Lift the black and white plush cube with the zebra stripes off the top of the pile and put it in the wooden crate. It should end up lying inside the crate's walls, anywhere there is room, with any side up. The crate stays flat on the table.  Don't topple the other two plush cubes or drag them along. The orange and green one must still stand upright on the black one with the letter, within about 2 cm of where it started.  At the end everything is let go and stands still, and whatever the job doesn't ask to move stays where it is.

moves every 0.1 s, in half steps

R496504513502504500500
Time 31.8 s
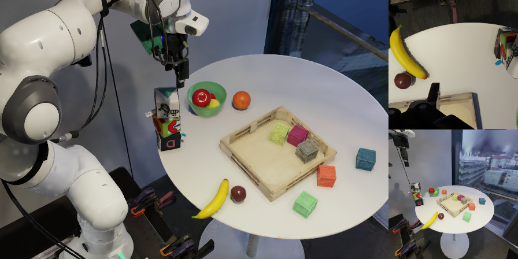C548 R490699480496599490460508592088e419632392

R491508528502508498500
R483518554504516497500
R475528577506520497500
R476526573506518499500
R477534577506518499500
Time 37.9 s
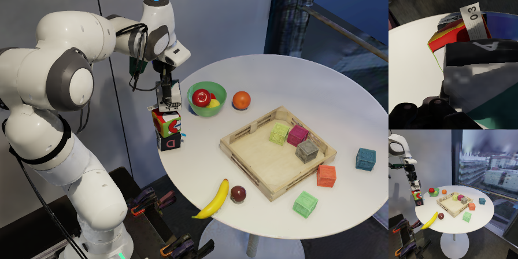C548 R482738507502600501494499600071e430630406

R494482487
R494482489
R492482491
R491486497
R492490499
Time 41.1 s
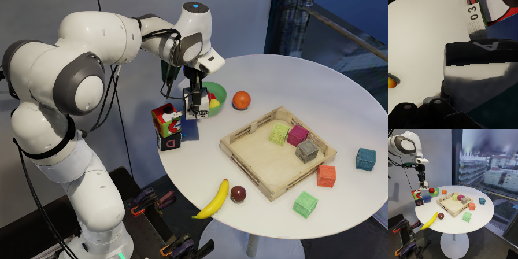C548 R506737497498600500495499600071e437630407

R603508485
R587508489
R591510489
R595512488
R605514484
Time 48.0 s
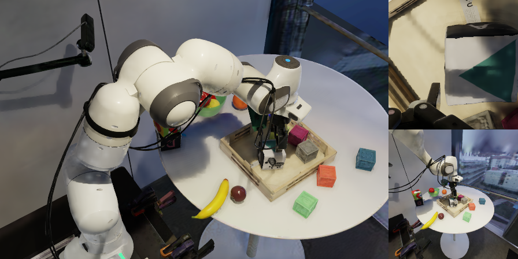C548 R573767480503600499494501600088e484646420

R479408497501500506500
R479448495501500508500
R481476495501498508500
R481494497502498510500
R484500499502498510500
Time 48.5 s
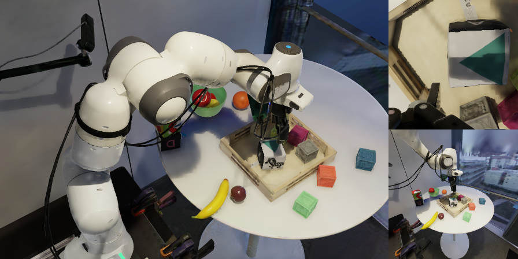C548 R572758480504600499495502600088e479643419

R484500499504498510500
R484498501503498508500
R488498500503498506500
R492496499
R496496499
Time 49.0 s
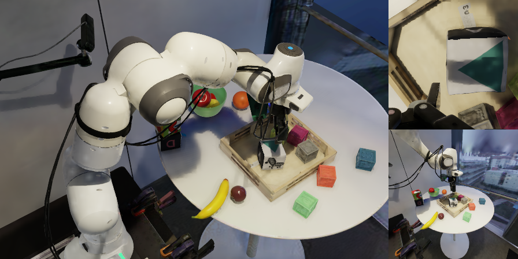C548 R570759480500600500494500600088e479643418

R498496498
R500496498
hold
hold
hold
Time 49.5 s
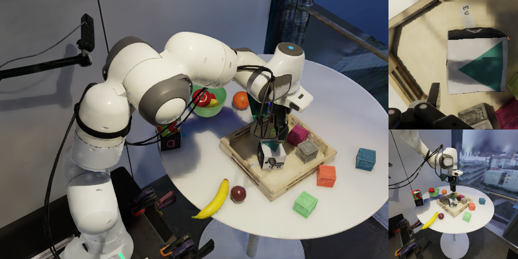C548 R570758480500600500494500600088e479643418

hold
hold
hold
hold
hold
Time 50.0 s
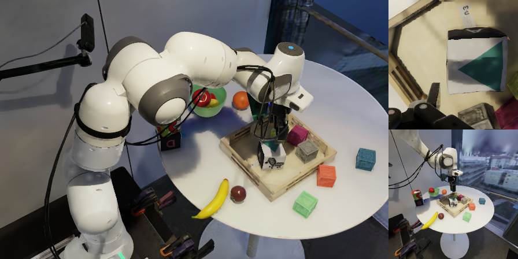C548 R570758480500600500494500600088e479643418

hold
hold
hold
hold
hold
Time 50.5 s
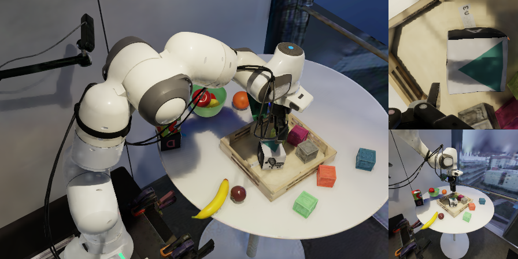C548 R570758480500600500494500600088e479643418

done
